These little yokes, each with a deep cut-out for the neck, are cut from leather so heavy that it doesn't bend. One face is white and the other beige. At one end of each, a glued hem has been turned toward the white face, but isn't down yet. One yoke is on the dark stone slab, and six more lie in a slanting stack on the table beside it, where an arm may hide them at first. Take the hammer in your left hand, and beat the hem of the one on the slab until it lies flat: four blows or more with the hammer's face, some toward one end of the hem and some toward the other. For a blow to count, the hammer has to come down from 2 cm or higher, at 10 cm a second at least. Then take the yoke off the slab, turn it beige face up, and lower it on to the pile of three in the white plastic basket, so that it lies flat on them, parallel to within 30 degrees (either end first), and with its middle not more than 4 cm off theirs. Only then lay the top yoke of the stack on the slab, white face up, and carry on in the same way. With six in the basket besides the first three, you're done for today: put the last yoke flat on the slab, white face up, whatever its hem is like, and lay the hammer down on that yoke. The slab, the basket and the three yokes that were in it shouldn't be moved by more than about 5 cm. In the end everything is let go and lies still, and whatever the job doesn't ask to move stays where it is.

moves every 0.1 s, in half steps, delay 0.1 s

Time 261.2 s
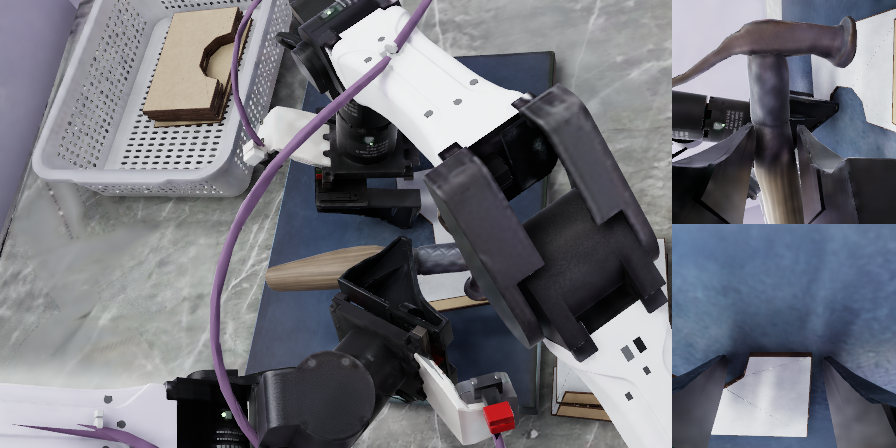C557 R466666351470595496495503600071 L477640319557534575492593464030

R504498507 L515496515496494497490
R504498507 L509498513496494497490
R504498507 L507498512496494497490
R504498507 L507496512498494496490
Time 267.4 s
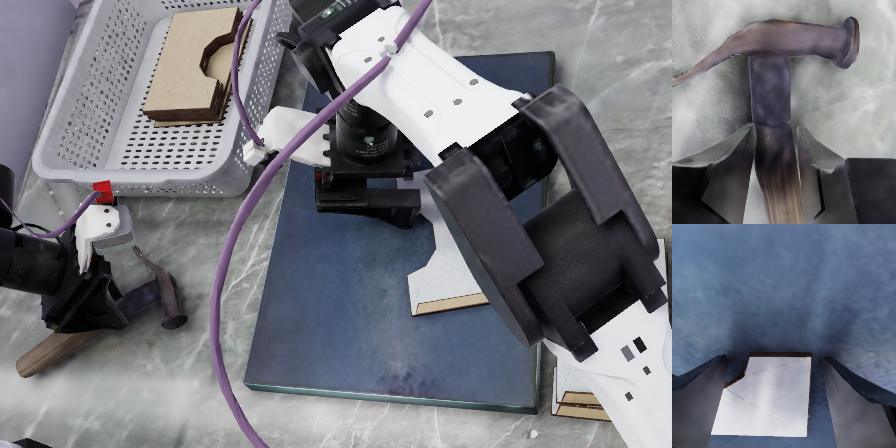C557 R466666351470595496495503600071 L385670330551586505535485408030

R504498507 L514502476489500492490
R504498507 L508502482491500496490
R504498507 L503500489495500498490
R504498507 L499500494
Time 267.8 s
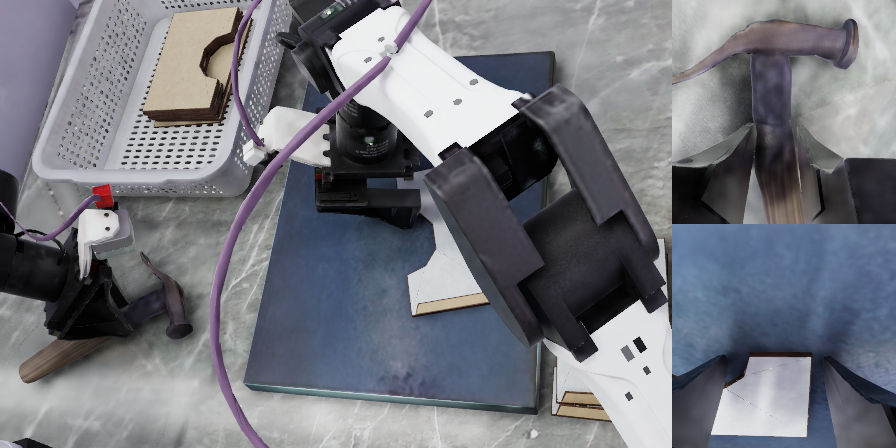C557 R466666351470595496495503600071 L387670328554584502534480408030

R504498507 L498502496
R504498507 L498502496
R504498507 L496500497
R504498507 L496500497
R504498507 L496502497
R504498507
R504498507
R504498507
R504498507
R504498507
R505504509504502498460 L498500496499500503540
R504508511504502498460 L498498496498500501540
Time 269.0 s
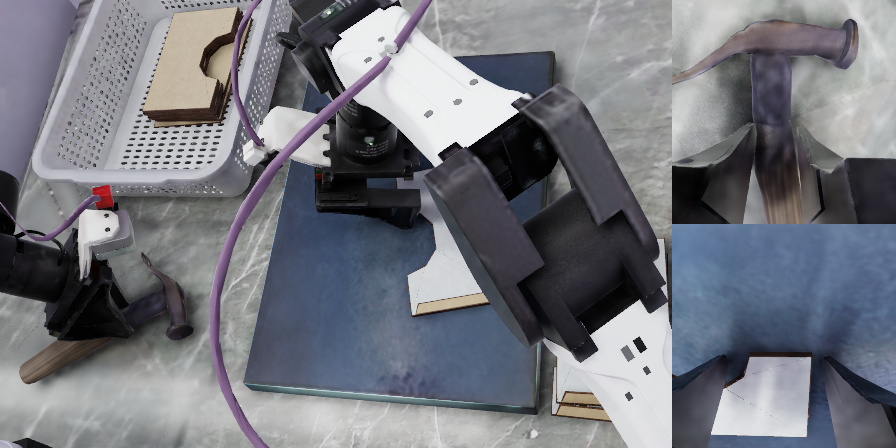C557 R466666352470595497495502600060 L387670327554584502534480408031

R505508504502502499460 L497494499499500503540
R508506498499502498460 L492496515506500506521
R508506498498502496460 L488480525507500505517
R509506500498502496460 L486466533507498505511
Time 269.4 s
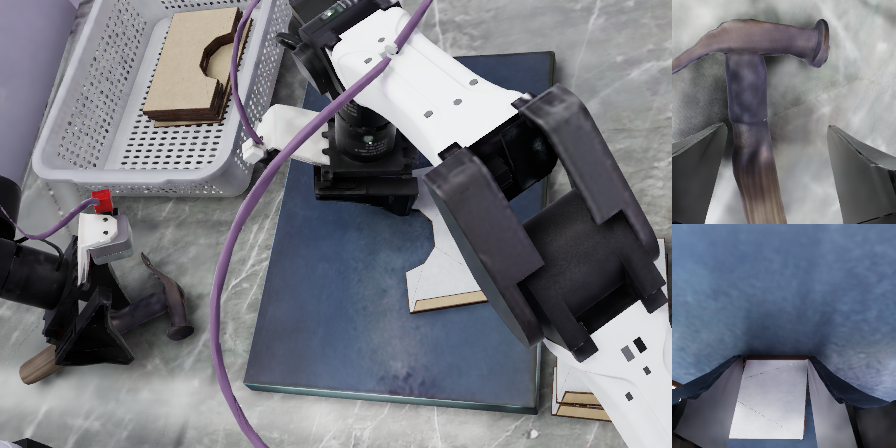C557 R466666352469595498496501600048 L389669323557582496534472410084

R509492500499504503490 L483440544504494500500
R507478501501506506490 L485414552498490492500
R506478499501506506490 L487428543498490492500
R504456498503508519490 L515432535489488483500
